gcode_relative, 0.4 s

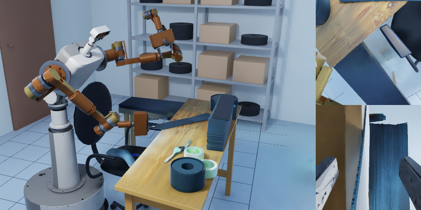R 371 229 8, 88 47 -1, 2 -2 100, 45. L 362 454 424, 30 1 -95, -63 -74 -21, 84. Camera 1075 -1678 875, -32 88 -34, 94 34 0

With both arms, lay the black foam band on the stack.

T1 G91 G1 X14.0 Y-13.1 Z-2.3 A0.0 B0.0 C-0.2 S36.7
